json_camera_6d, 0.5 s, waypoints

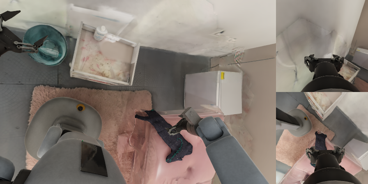R 189 168 822, -28 11 95, 74 -60 28, 102. L -357 -236 513, 46 -72 51, 68 66 31, 103. Camera 1025, 41 3 -91
{"right": {"position": [0.189, 0.168, 0.822], "rotation": [-0.608, -0.789, -0.087, 0.744, -0.605, 0.285], "gripper": 0.102}, "left": {"position": [-0.357, -0.236, 0.513], "rotation": [0.564, -0.201, -0.801, 0.682, 0.660, 0.315], "gripper": 0.103}}

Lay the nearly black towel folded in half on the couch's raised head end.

{"right": {"position": [0.159, 0.184, 0.831], "rotation": [-0.666, -0.743, -0.056, 0.700, -0.650, 0.297], "gripper": 0.103}, "left": {"position": [-0.357, -0.236, 0.513], "rotation": [0.564, -0.201, -0.801, 0.682, 0.660, 0.315], "gripper": 0.103}}
